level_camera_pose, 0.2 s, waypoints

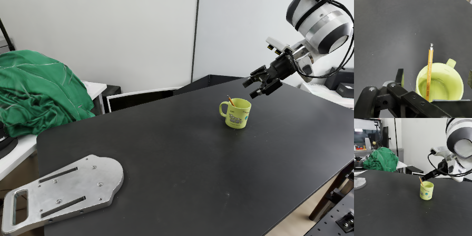R 268 317 672, -75 67 0, 1 1 100, 88. Camera 474, 2 55 83, 100 -3 0
R567579418425567500501501600088

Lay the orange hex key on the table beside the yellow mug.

R565581418425567500501501600071
